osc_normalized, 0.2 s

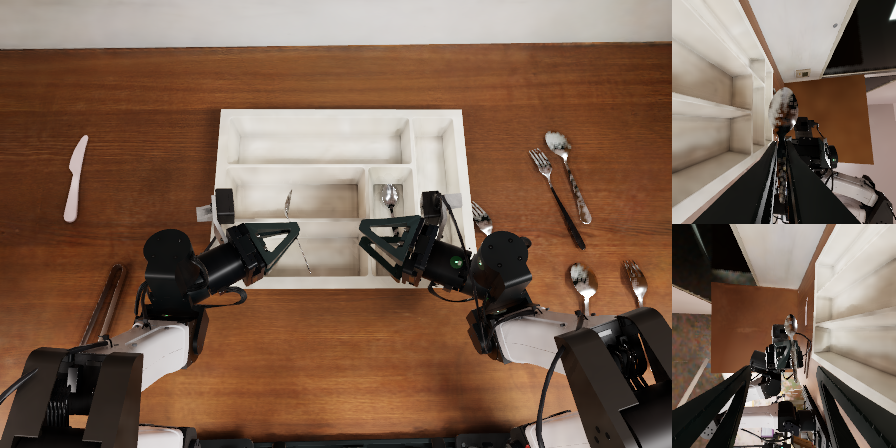R 296 -22 168, 40 92 -4, 3 -6 -100, 68. L 313 87 145, 51 -85 -14, -2 -18 98, 10. Camera 30 35 886, 37 -2 -93, -2 -100 1

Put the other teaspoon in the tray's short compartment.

[-0.016, 0.081, 0.035, 0.028, -0.017, 0.031, -0.50, 0.032, -0.193, 0.050, -0.107, 0.020, -0.134, 1.00]
